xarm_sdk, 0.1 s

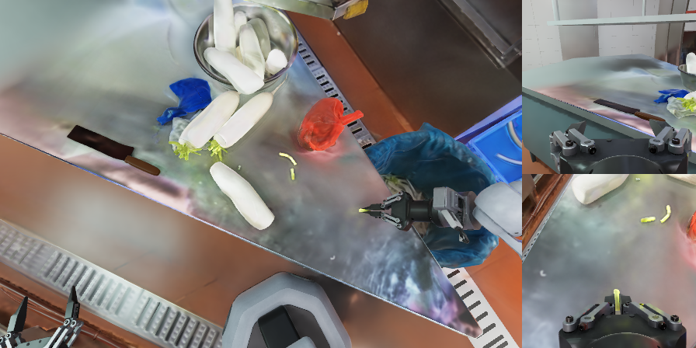R 265 -365 51, 40 44 -81, 79 -61 5, 7. L 420 330 197, 93 -26 -27, -27 -96 1, 90. Camera 282 -60 770, 27 -14 -95, -47 -88 0
right.set_servo_cartesian([264.6, -364.8, 51.0, 176.2, -36.1, 54.3])
right.set_gripper_position(66)
left.set_servo_cartesian([420.0, 329.9, 196.7, 177.0, -74.4, -12.6])
left.set_gripper_position(850)

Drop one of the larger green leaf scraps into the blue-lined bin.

right.set_servo_cartesian([260.5, -401.9, 49.8, 176.4, -35.5, 52.0])
right.set_gripper_position(0)
